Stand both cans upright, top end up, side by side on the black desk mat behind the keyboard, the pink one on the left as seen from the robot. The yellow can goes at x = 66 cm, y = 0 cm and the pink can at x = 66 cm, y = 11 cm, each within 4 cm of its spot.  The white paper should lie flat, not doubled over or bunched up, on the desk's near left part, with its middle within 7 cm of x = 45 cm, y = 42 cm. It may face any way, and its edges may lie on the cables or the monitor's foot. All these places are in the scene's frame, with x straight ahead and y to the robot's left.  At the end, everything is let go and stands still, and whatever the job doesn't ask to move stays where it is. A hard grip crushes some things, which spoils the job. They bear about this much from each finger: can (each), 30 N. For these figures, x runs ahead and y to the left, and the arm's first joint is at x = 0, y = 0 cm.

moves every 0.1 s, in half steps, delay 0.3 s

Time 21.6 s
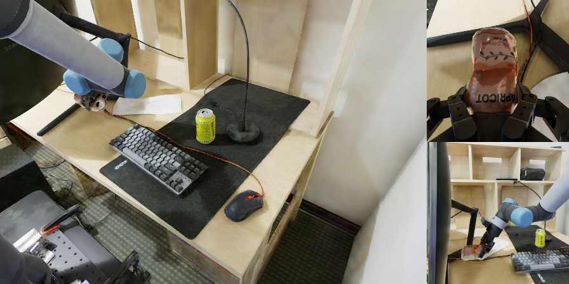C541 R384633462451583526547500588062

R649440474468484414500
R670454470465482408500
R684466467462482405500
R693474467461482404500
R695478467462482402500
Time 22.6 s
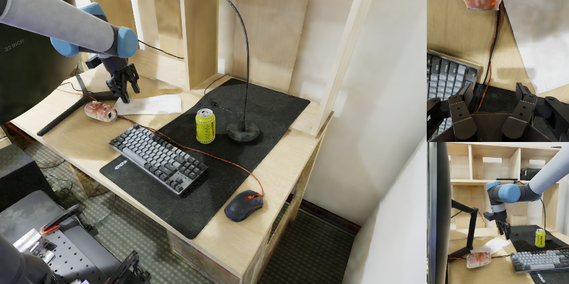C541 R428621455529595495531496595062

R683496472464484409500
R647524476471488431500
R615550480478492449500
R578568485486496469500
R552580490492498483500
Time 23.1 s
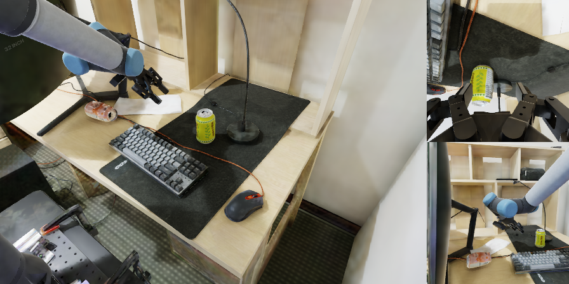C541 R454618451569571485521500598062

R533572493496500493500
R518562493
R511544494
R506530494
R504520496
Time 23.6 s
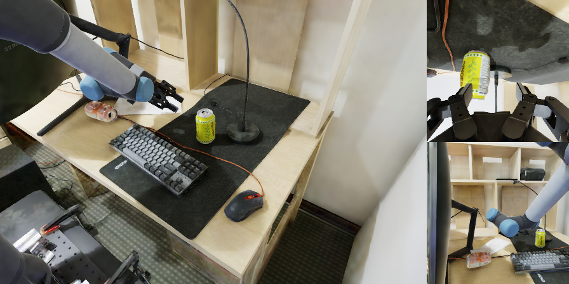C541 R468626449583553482518504598062

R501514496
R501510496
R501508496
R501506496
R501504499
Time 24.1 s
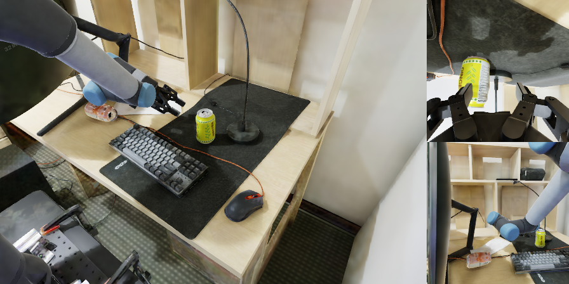C541 R470630449583553482518504598062

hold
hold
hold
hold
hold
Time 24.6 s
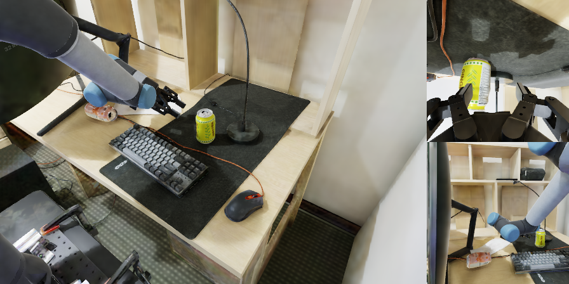C541 R470631448583553482519505598062

R491484503504500510523
R483470503507502521523
R466452505512504541523
R449438505518506555523
R425440509522508571514
R407444511526510581500
R387460513529512586500
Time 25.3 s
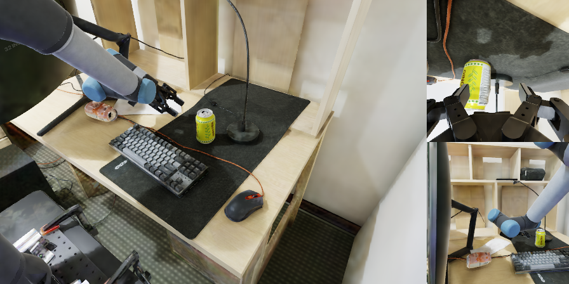C541 R468629449578560482519505598078

R373472516529512589500
R363480517529512592500
R357486517529512592500
R354488520529512592500
R354488520529512592500
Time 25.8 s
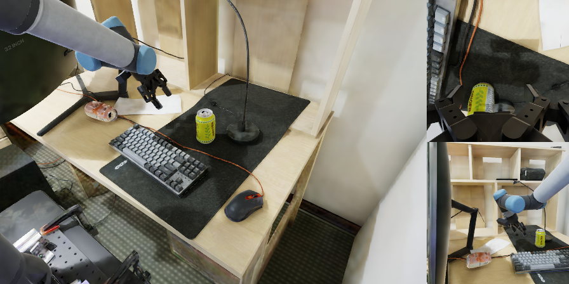C541 R456624450550586488522501598085

R354490520529512592500
R354490520529512592500
R354490520529512592500
R354490520529512592500
R360506520526512584500
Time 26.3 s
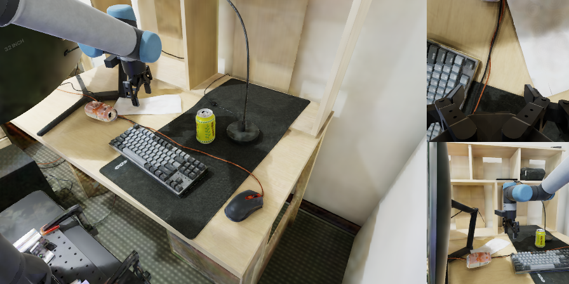C541 R432623453499600502529498596085

R365522523524510572500
R392534519517508551500
R416544518511504534500
R446536511506502520500
R467526507501502510500
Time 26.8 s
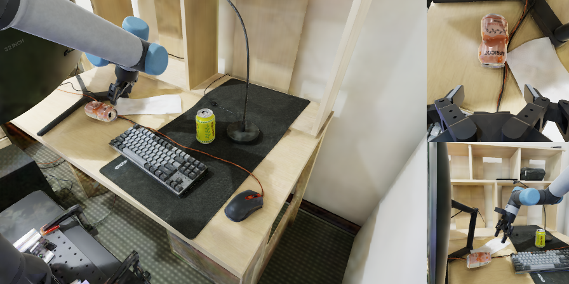C541 R410624457456588517535499594085

R482514504
R490508501
R494504500
R496502499
R496502499
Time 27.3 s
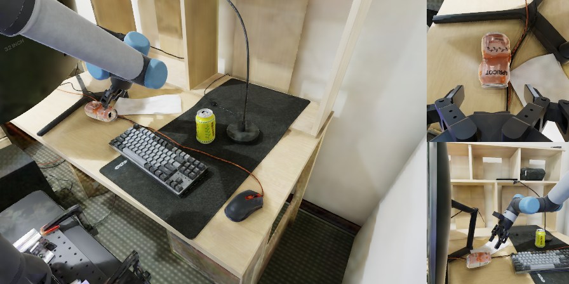C541 R403629459447582521537500593085

hold
hold
hold
hold
hold
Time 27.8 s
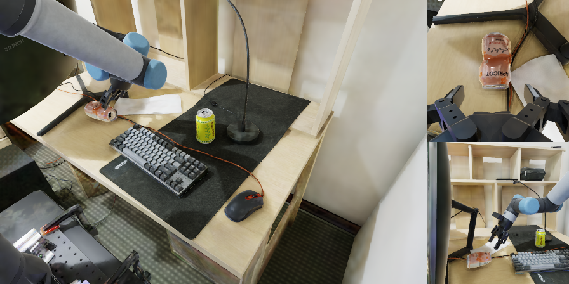C541 R402629459447582521537500593085

R489518503
R476538507501504499500
R462560512
R449578517
R446584519
R445586521
R452574519
R457564517
R470544513
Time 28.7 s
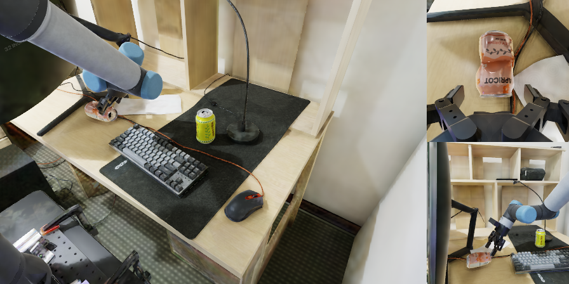C541 R396638461447582522538500592085

R482528507
R490514504
R494506503
hold
hold
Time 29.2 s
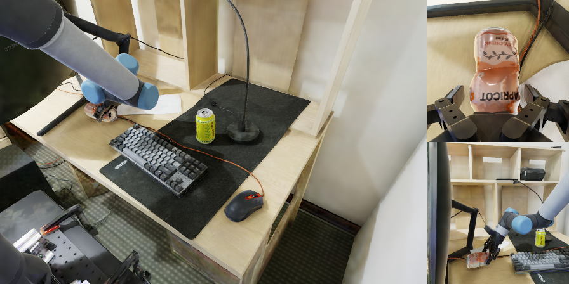C541 R391646463447582522538500592085

hold
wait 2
R501500501500502500477
R501500501500502500477
R501500501500502500477
hold
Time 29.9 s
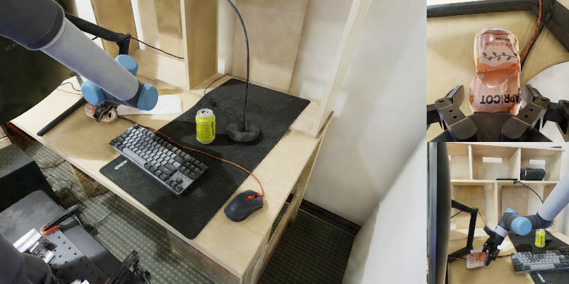C541 R390647463447582522538500592085

R501502499500500500487
hold
R499486499
R499468499
R497442500
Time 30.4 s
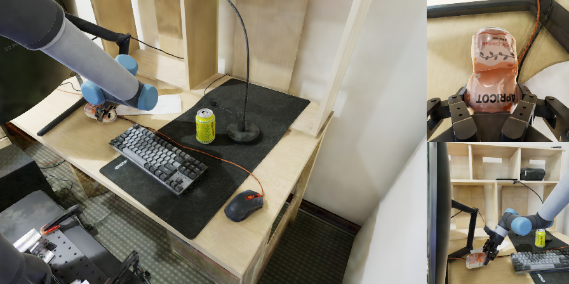C541 R390647463448582523539500592062

R497420500
R497418503
R497422503
R497442503
R497460503
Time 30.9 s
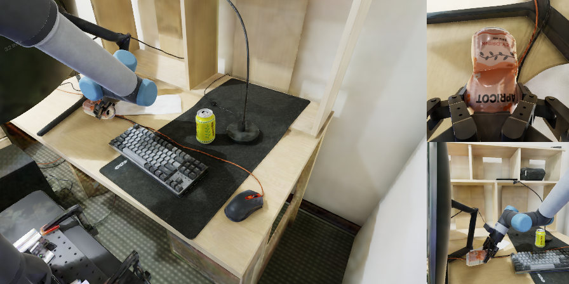C541 R390642463447582522539500592062

R499474501
R500484503
R500490503
R500494503
hold
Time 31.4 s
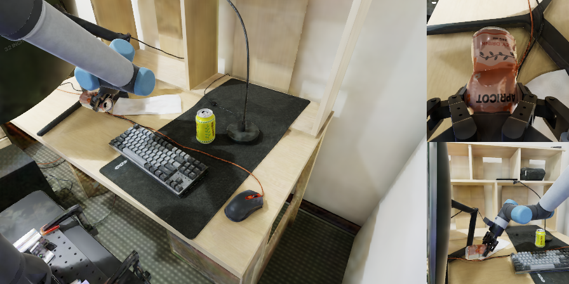C541 R389635463447582522539500592062

hold
hold
R500504500
R501504499
R501504499
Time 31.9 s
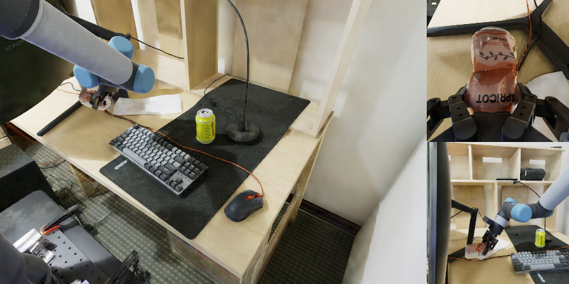C541 R389633463448582522539500592062

R501504499
R501504499
R500504497
R513488496496498490500
R527470493492498477500
R557448489485494456500
R582428484479492436500
R613428478475490421500
R637432474472488412500
R657444471470486406500
R670456467470486404500
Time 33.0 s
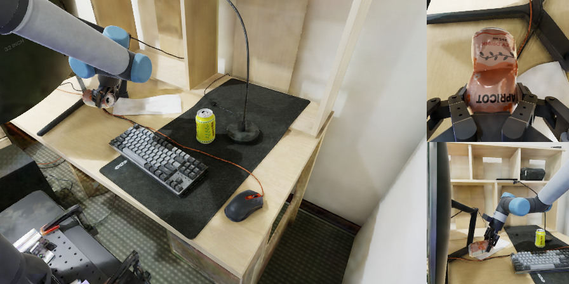C541 R395630462461591516537499593062

R678464467468486402500
R681468467470486401500
R683472466468486399500
R683474466468486399500
R681474467468486399500
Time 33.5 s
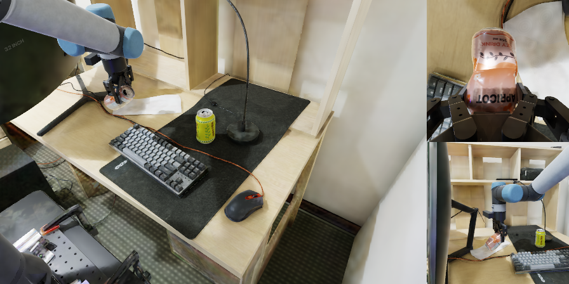C541 R419623457508600500530498595062

R681474467467486401500
R677482469468488405500
R670490470469488409500
R636518475478490429500
R605542481483494449500
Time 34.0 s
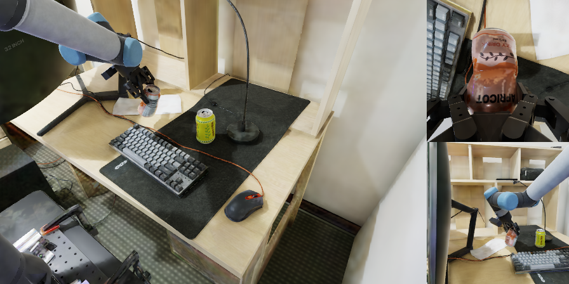C541 R444620452553584488523500597062

R571560486489496469500
R548570492494498483500
R530562496497500491500
R517552497
R510536499
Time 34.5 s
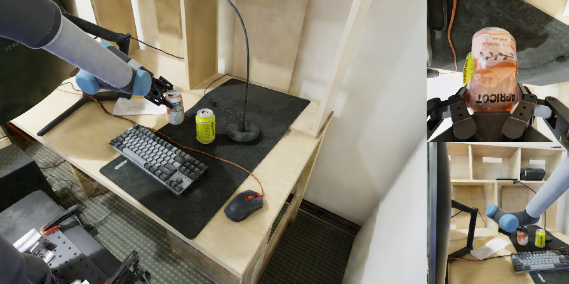C541 R467624449582555482518505598062

R504522499
R503512500
R503504500
hold
hold
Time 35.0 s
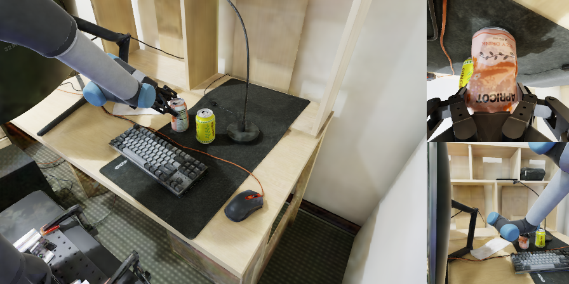C541 R469631449583553482518505598062

hold
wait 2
R500500500500500500522
R500500500500500500522
R500500500500500500522
R500500500500500500522
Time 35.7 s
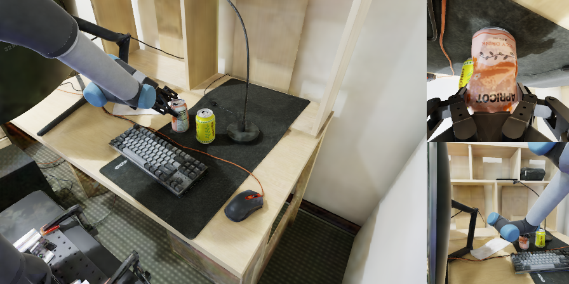C541 R470631448583552482518505598062

R500500500500500500514
hold
hold
R482488504
R465474507
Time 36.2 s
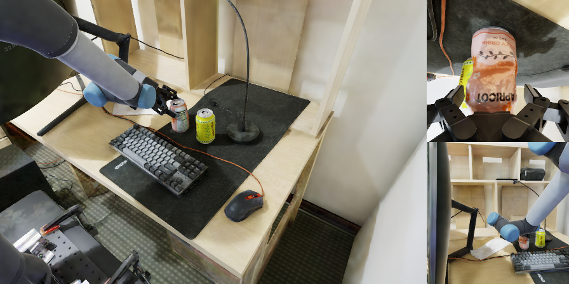C541 R470631449583552482518505598084

R435450514
R412428519
R391422532501496513500
R378422544504494527500
R381444556505488551500
R388464566508484571500
R396484571508482585500
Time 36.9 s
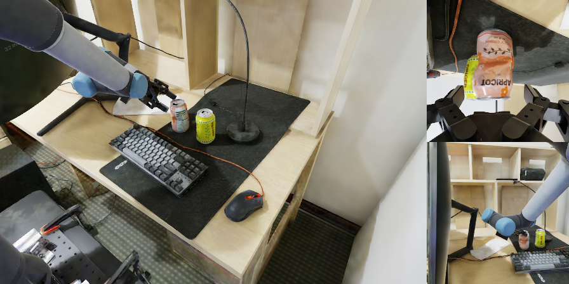C541 R460625451582554482518506598085

R402496574511480593500
R408502577509478598500
R409502579511478599500
R415502576511478596500
R417502573511480593500
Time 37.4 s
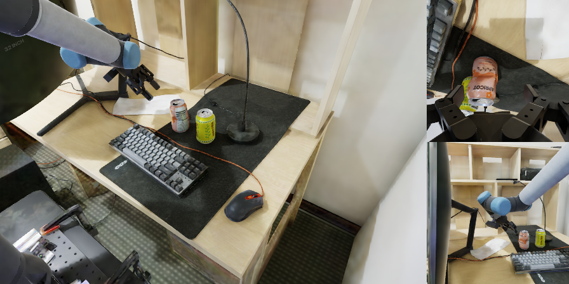C541 R444621460559580489508507599085

R430500560509484578500
R445500549508486565500
R462500532505492542500
R477500520504494527500
R487500510503498514500
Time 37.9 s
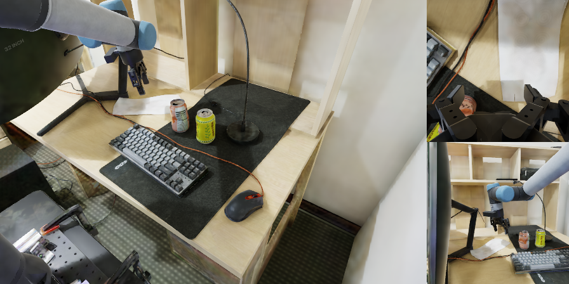C541 R433622471519598497496504600085

R493500504501498507500
R496500501
hold
hold
hold
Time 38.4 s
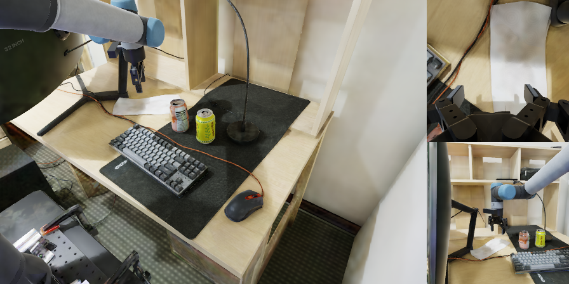C541 R428622475501600500492500600085

hold
R497522497500502500460
R494546494500502500460
R487580490500502500460
R483610486
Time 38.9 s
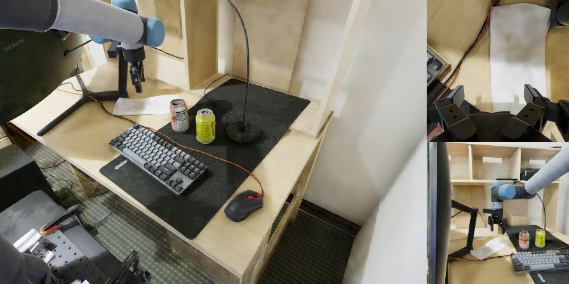C541 R428622475500600500491500600085

R482620487500502500465
R485622490500502500480
R489608491500502500495
R492596494500502500495
R493574496
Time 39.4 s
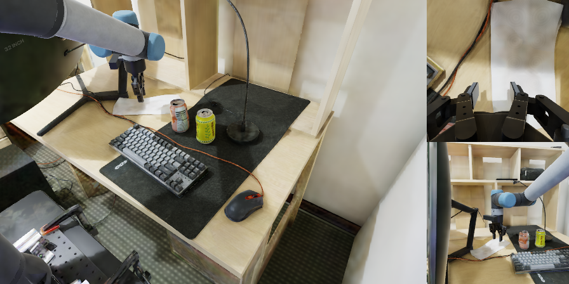C541 R427632474500600500492500600045

R494558497
R496538499
R496524499
R496514499
R496508499
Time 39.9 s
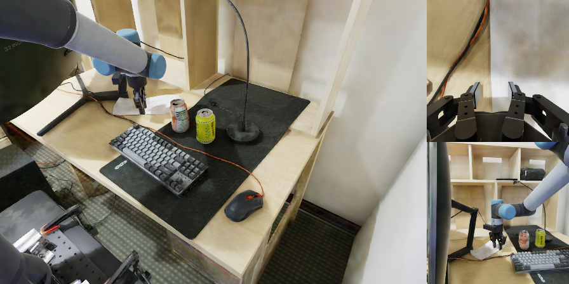C541 R426647473500600500493500600040

R496506499
R496504499
R499502499
hold
hold
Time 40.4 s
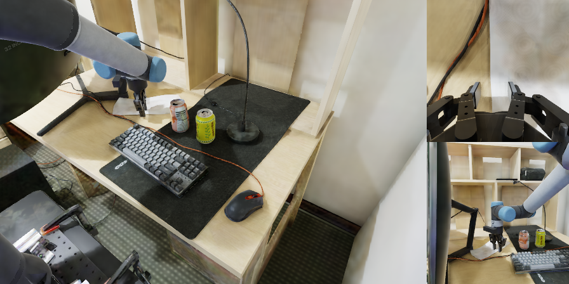C541 R426649473500600500493500600040

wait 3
R501498501499500499460
R500498500500500500460
R500498500500500500460
hold
R500500500500500500470
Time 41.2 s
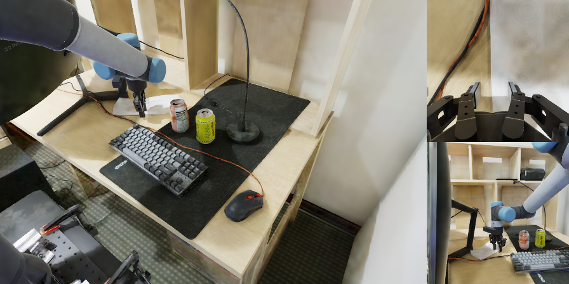C541 R425650473500600500493500600040

R500500500500500500485
R500500500500500500491
R500500500500500500491
R500480500500500500491
R500458500
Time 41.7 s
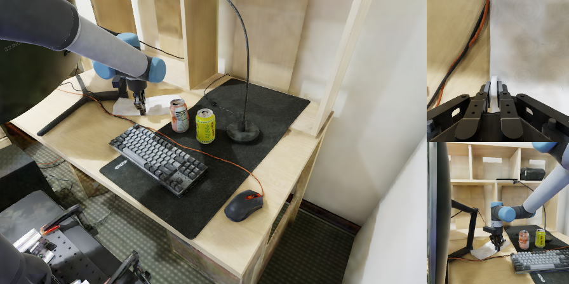C541 R426650472500600500493500600009

R501434493
R501412487
R503410480
R504412476
R503436480
R502458484
R501476490
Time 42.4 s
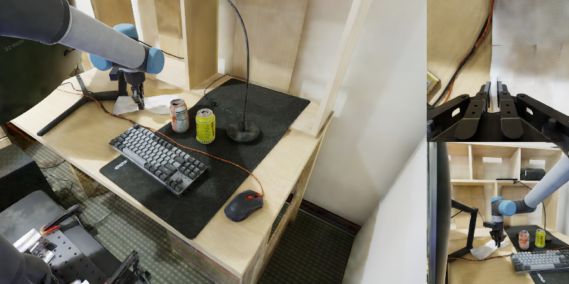C541 R425641471500600500493500600009

R503488494
R503492497
R503496497
R503496497
hold
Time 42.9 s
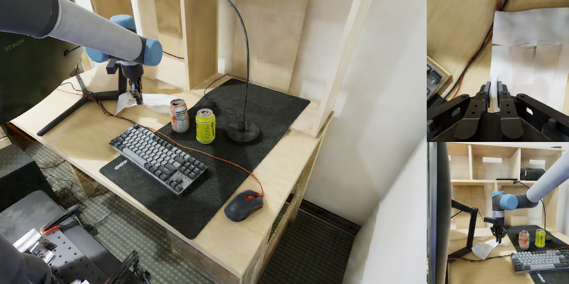C541 R426634469500600500493500600009

hold
hold
hold
hold
hold
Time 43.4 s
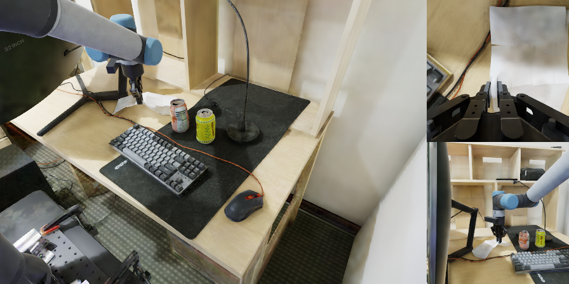C541 R426634469500600500493500600009

R489494480500496500491
R478488460500492500491
R445484442500486500491
R413480429500480500491
R379486431500478500491
R355492438500476500491
R339496445500474500491
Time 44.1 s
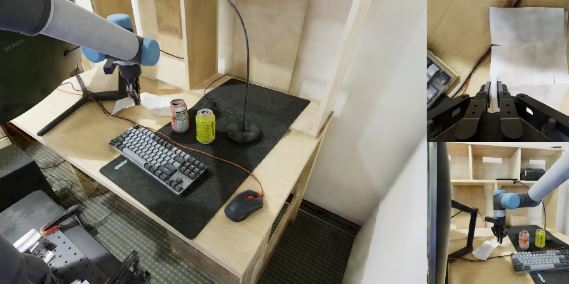C541 R423633465500600500490500600009

R331500451500474500491
R329504452500474500491
R329506452500474500491
R359526445500478500491
R387544437501482499491
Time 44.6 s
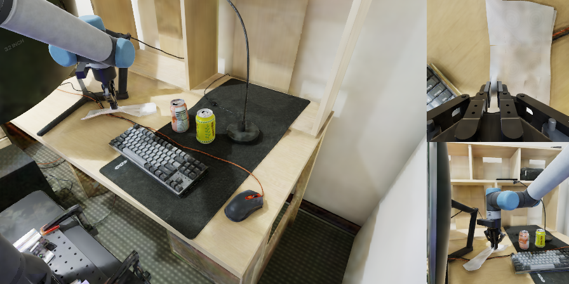C541 R402631456500600499478500598009

R431560433501488499491
R465572433501492499491
R491574436
R505574439
R510566448
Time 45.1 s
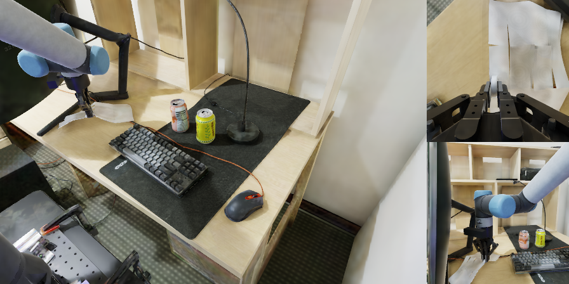C541 R383635448500600499468501595009

R510558456
R509542469
R506528480
R504516490
R503510494
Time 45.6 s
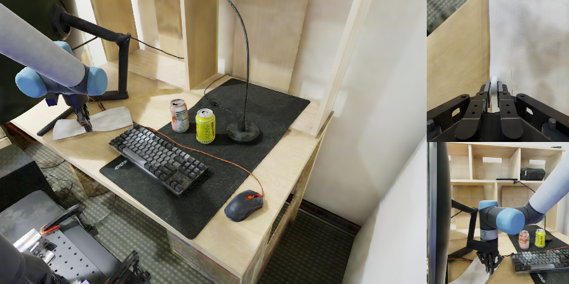C541 R383646438500600500466500594009

R501508499
R501506499
hold
hold
hold
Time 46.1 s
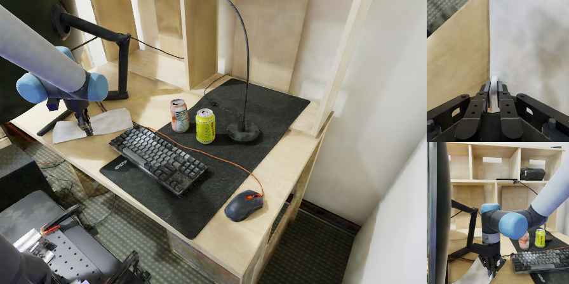C541 R383648437500600500466500594009

hold
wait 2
R499498501500500500540
R499496501500500500540
R499496501500500500540
R499496501500500500540
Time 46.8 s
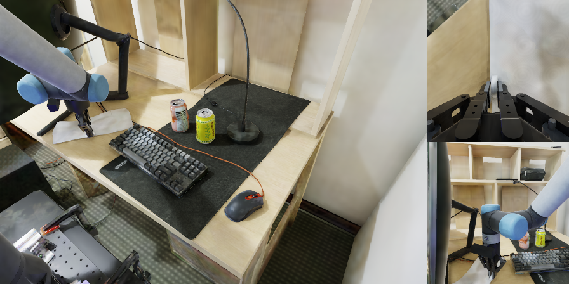C541 R384649436500600500466500594009

R499478501501500501540
R499460501501500501540
R501428501501500501539
R501402501500500500536
R508380500500500500533
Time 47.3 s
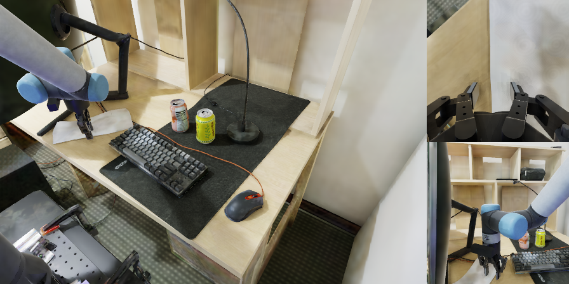C541 R384648436500600500466500594047

R513364499500500500522
R523354497500500500507
R531346497
R534352497
R537358497
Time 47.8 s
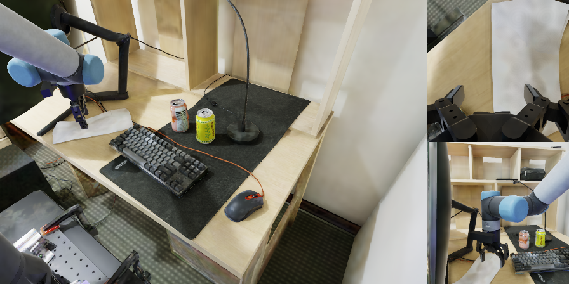C541 R384634437500600500466500594085

R531382497
R528404497
R520434497
R513460499
R508478500
